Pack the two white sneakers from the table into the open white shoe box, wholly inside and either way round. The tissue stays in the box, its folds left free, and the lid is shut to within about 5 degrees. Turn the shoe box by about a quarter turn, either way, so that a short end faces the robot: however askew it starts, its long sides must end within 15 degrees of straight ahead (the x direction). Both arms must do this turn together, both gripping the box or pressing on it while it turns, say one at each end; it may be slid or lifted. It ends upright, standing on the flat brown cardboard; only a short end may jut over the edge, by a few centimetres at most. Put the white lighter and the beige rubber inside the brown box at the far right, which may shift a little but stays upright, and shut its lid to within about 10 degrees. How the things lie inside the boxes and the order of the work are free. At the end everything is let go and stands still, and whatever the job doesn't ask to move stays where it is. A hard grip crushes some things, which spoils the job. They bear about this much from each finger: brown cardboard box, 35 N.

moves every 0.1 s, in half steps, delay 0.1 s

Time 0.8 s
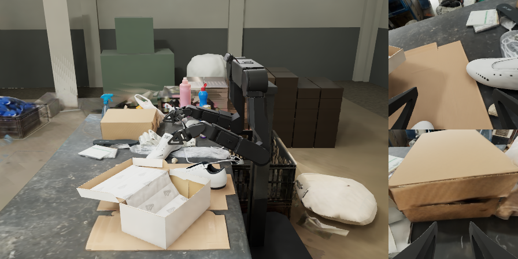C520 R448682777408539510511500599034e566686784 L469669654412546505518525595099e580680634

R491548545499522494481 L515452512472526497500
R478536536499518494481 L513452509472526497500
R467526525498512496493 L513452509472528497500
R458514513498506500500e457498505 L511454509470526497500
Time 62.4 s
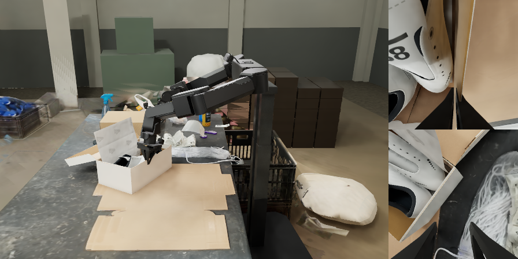C520 R447664687467590471487526596042e477626768 L444681614489597479587499451003e507594608

R532522431489510491500
R524518448493508493500
R519518460495508493500
R516518466495508493500
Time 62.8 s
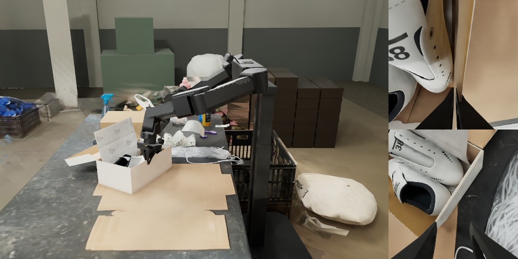C520 R452665676468589467495533594042e480632758 L444681614489597479587499451003e507594608

R518516466494508495500
R517516470496506496500
R517516472497502494500
R513514477496502496500
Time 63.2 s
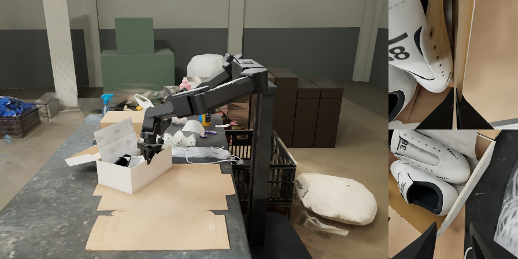C520 R454666671467588465499536593042e482635753 L444681614489597479587499451003e507594608

R512514479496504496500
R515516475498504496500
R517514474498504496500
R514514479
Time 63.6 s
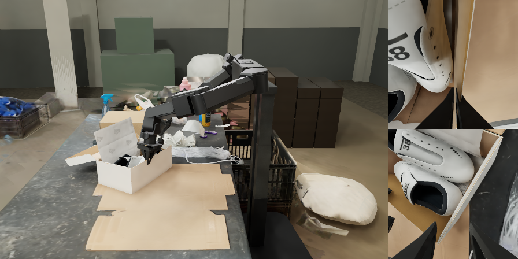C520 R454666669467587465501538593042e484637751 L444681614489597479587499451003e507594608

R511514487
R507514493
R509512491
R509512491
R509512491
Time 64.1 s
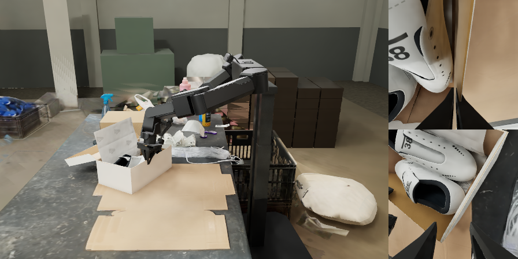C520 R455666668467587464502538592042e484637750 L444681614489597479587499451003e507594608

R507510493
R502506496
hold
hold
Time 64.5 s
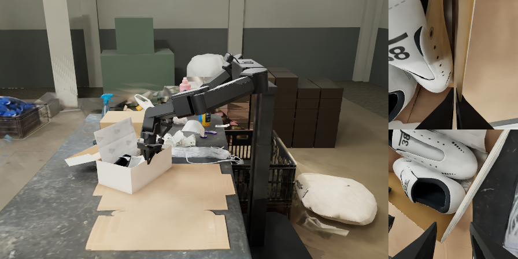C520 R456668667468588465503538592042e485638749 L444681614489597479587499451003e507594608

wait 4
R498514498
R496528496
R496544496
R494548495
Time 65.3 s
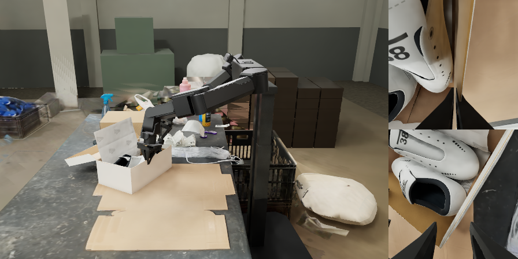C520 R455671666468588464502539592042e486641748 L444681614489597479587499451003e507594608

R494544495
R496540496
R496528498
R498518500
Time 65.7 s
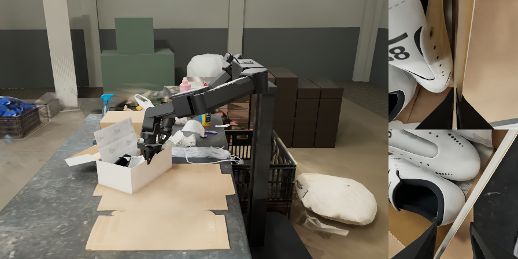C520 R454679665468588464502538592042e490645747 L444681614489597479587499451003e507594608

R498506500500500500495
R500502500500500500495 Le498488504
R500498498500500500492 Le498488504
R500498500500500500492
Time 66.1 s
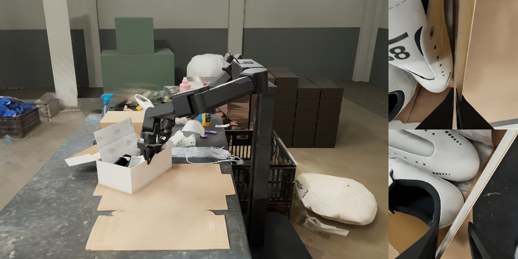C520 R454681665468588465503538592036e490646747 L444681614489597479587499451003e507593608

R500498500500500500492
R500498500500500500492
R500498502500500500492
R498500504500500500492
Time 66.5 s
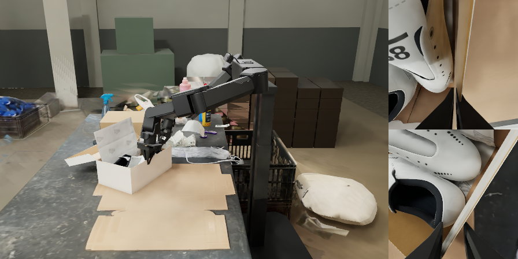C520 R454680664468588464502538592026e490646747 L444681614489597479587499451003e507593608

R498496504500498500492 L504500498500498500498
R498494502502496500495 L508498497500496500498
R496492498506492503506 L521496492502488498498
R494490495508488505500 L531492489504482498498
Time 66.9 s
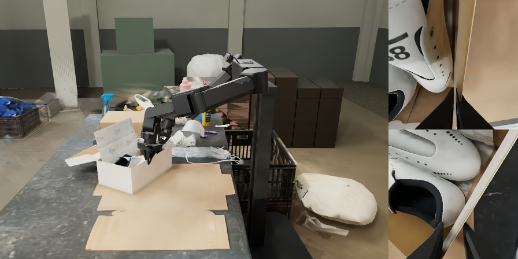C520 R454680664468588465502538593024e490645747 L445681614490597478588498453003e507593608

R493492491509482509500 L542492485508476501498e536502462
R493492489511478511500 L552494482510470501498e545502455
R491494489511476511506 L558494484508470499498
R491496491511478511500 L557494490510470501498
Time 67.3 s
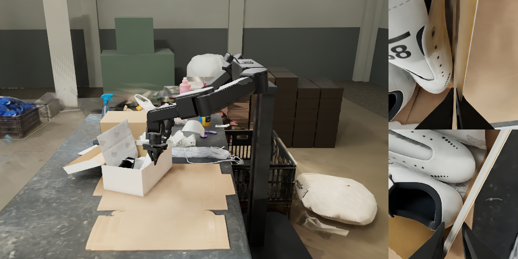C520 R453680662468588466489532594021e487641746 L454681611496598479596498471003e513595602

R489498495511480511500 L557496496512470501498
R489498493511478511506 L559494498510470501498
R500500500500500500500 L500500500500500500498
R500500500500500500500 L500500500500500500498
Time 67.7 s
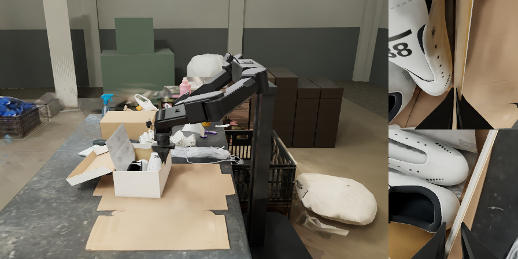C520 R453679660467588466475526593018e485636745 L464681610500599483599498490003e521597595

R498500500500496500506 L499496510502488502498
R502500498502494500500 L510498501506496501498
R507498495 L504496496
R509498495 L502496496
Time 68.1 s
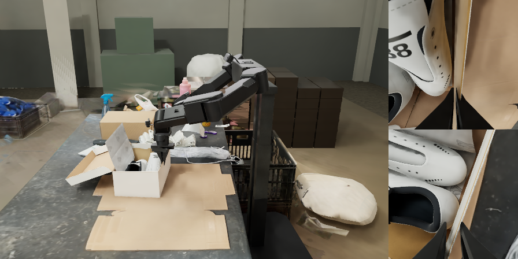C520 R452679661466588467476526593017e485636746 L463681611501599483600498493003e520597596

R509498493502494500500 L508494499500498502498
R509498493502490502500 L512494499502494502498
R505496491504484504500 L527494497504488500498
R501496492505478509500 L534492500506482501498
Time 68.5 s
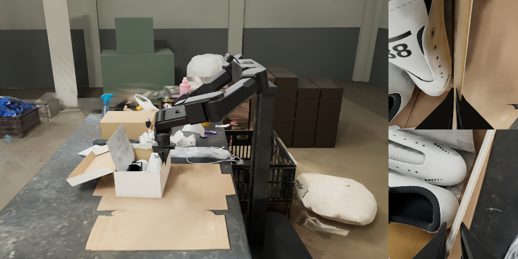C520 R452680660467588467472525593017e484635746 L465681610502599483600498496003e522597595

R497498492507472513500 L544492505508476503498
R495498493508468515500 L549492511508472503498
R495498493508464517500 L552492518510472503498
R495500493508464519500 L552492522510470503498
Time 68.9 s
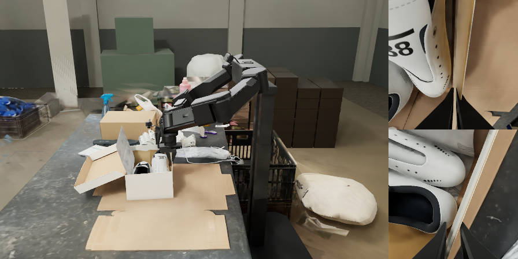C520 R452679657468587463452518586017e482632747 L474681611504599487599498516003e529596590

R494502495508464519500 L553492528511470505498
R495502493508464519500 L551492532511470505498
R492500495506466519500 L552492538512470503498
R492502495506466517500 L548492542509472505498
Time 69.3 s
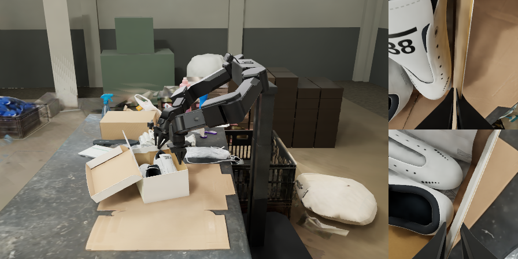C520 R452679655468585459430508571017e480627748 L484682615505600493592499539003e539596585

R492502495504464519500 L545492547511472505498
R490504497504466519500 L543492551511470505498
R494504497504466519500 L538490555511470507498
R494506497504464519500 L536490556511472507498
